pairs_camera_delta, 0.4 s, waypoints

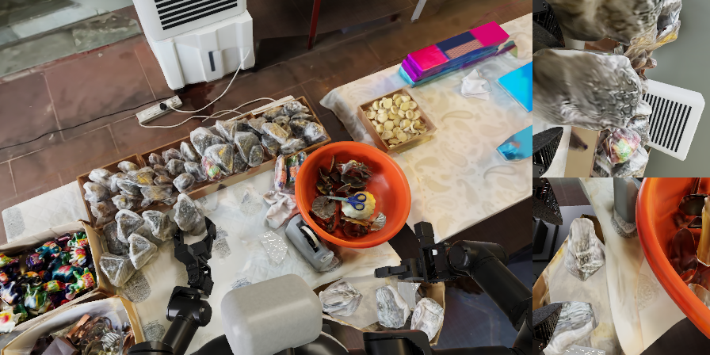R 386 324 1270, -41 37 83, 91 15 38, 92. L -262 152 1401, -22 -74 63, 92 -37 -11, 92. Camera 1389, 1 -42 -91

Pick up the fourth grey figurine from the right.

R: position x=-89 y=-51 z=-59 rotation rx=+0.5 ry=+9.3 rz=+8.8 grip=-1 | L: position x=-2 y=-9 z=+6 rotation rx=+0.1 ry=+0.2 rz=+0.2 grip=-40
